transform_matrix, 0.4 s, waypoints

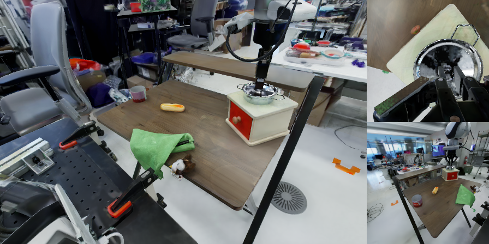R 758 -122 161, -2 -1 -100, 90 43 -2, 17. Camera 256 -353 408, 53 61 -59, 73 -68 -6
matrix: -0.427 0.904 -0.017 0.758 0.904 0.427 -0.005 -0.122 0.003 -0.017 -1.000 0.161; gripper: 0.017

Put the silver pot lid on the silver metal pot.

matrix: -0.433 0.901 -0.005 0.762 0.901 0.433 -0.002 -0.122 0.000 -0.005 -1.000 0.160; gripper: 0.034
